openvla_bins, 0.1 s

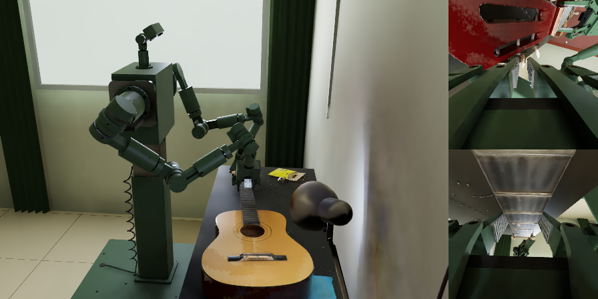R 91 166 1894, -2 50 87, -100 1 -3, 51. L 42 95 2101, -41 70 -59, 6 -62 -78, 15. Camera 891, 0 -94 -34

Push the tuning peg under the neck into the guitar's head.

128 128 128 128 128 128 133 128 128 128 128 128 128 54
